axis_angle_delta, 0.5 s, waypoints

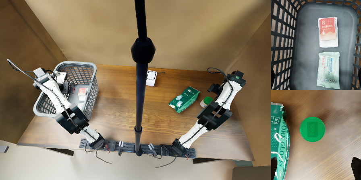R 352 -524 207, 23 -16 -96, -61 -79 -1, 101. L 284 499 257, 45 8 -89, 9 -99 -5, 101. Camera -147 15 979, 54 3 -84, 8 -100 1

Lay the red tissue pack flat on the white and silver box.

right position: 0.0 0.0 0.0; gripper: 10.2
left position: -0.3 -0.3 2.2; rotation: 0.60 -0.55 -0.58 3.8; gripper: 10.2
